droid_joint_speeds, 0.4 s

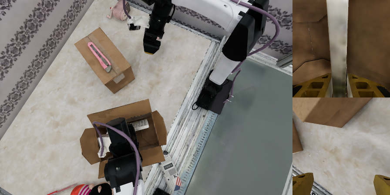R joints -11 99 93 -82 -25 -29, 325 -291 192, 11 41 -91, 35 -87 -35, 69. L joints -43 89 69 -48 1 -88, 248 46 138, 27 -27 -92, 62 -69 38, 14. Camera 171 6 767, 11 -17 -98, -89 -46 -2

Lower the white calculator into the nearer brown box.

[-0.16, 0.14, 0.01, 0.21, 0.21, -0.09, 0.34, 0.00, 0.05, -0.17, 0.18, 0.01, -0.01, 1.00]
